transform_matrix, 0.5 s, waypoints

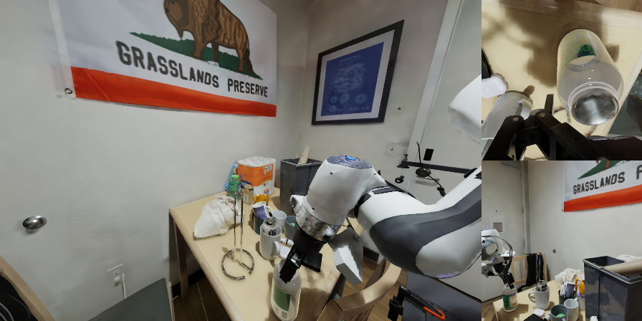R 425 258 148, 25 4 -97, -18 98 0, 79. Camera 259 574 533, 77 -60 -21, -62 -79 1
matrix: -0.950 -0.181 0.253 0.425 -0.176 0.984 0.042 0.258 -0.257 -0.005 -0.967 0.148; gripper: 0.079

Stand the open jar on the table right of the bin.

matrix: -0.951 -0.176 0.255 0.427 -0.170 0.984 0.049 0.262 -0.259 0.003 -0.966 0.143; gripper: 0.040
